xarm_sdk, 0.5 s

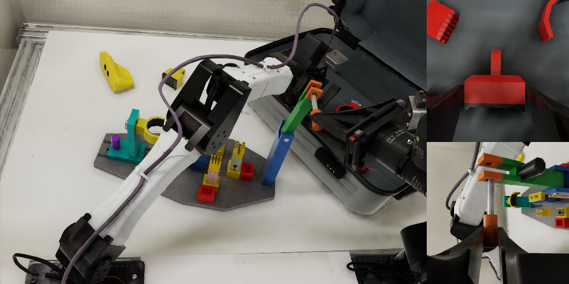R 145 -71 291, 88 42 -22, -8 -33 -94, 16. L 440 -194 47, 45 -62 -64, -81 -58 -1, 73. Camera -252 190 710, 63 -15 -76, -8 -99 13
right.set_servo_cartesian([145.5, -71.0, 291.1, -103.1, -15.1, -61.3])
right.set_gripper_position(158)
left.set_servo_cartesian([439.6, -194.3, 46.8, -178.9, -50.5, -55.3])
left.set_gripper_position(717)

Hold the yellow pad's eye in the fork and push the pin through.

right.set_servo_cartesian([145.4, -70.9, 291.1, -103.2, -15.2, -61.2])
right.set_gripper_position(0)
left.set_servo_cartesian([433.4, -173.6, 130.0, -179.0, -49.9, -55.8])
left.set_gripper_position(732)
